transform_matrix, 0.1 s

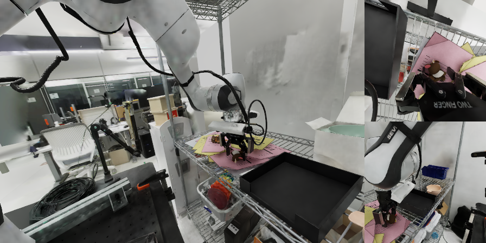R 674 139 25, -1 1 -100, -35 94 1, 71. Camera 308 -266 342, 32 92 -23, 92 -36 -16
matrix: -0.935 -0.354 -0.012 0.674 -0.354 0.935 0.006 0.139 0.010 0.010 -1.000 0.025; gripper: 0.071

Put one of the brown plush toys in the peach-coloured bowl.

matrix: -0.937 -0.350 -0.002 0.683 -0.350 0.937 -0.003 0.141 0.003 -0.002 -1.000 0.020; gripper: 0.068
